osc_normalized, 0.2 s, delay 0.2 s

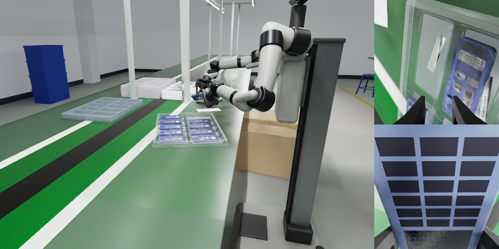R 467 -250 135, 22 66 -72, 28 66 69, 54. L 382 -97 119, 22 -67 -71, -38 61 -70, 20. Camera 130 1278 477, 25 -91 -32, -96 -26 0

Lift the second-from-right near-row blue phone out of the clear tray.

[0.102, -0.077, -0.057, -0.212, -0.041, 0.027, 0.69, 0.023, -0.025, -0.064, 0.229, -0.004, -0.010, 0.55]
